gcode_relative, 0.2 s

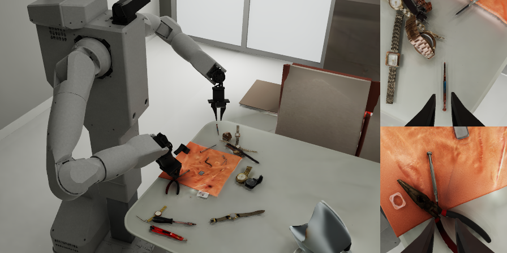R 330 -93 43, 18 30 -94, 85 -52 -1, 25. L 384 344 73, 14 -31 -94, -92 -40 0, 19. Camera 910 -1437 1292, -29 77 -56, 93 35 0

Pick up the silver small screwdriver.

T1 G91 G1 X-2.5 Y9.7 Z-1.5 A0.0 B0.1 C2.1 S25.6
T2 G91 G1 X0.0 Y0.0 Z0.0 A0.0 B0.0 C0.0 S20.5
